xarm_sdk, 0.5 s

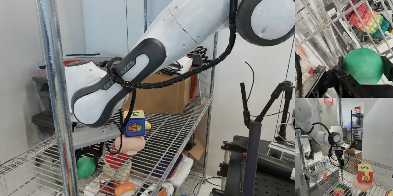R 751 150 26, 6 -3 -100, 51 86 0, 63. Camera 305 617 469, 41 -85 -31, -90 -44 0
arm.set_servo_cartesian([750.7, 150.0, 26.0, 179.7, 4.2, 149.1])
arm.set_gripper_position(607)

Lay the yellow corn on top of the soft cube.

arm.set_servo_cartesian([748.4, 148.5, 28.2, 180.2, 4.4, 148.7])
arm.set_gripper_position(850)
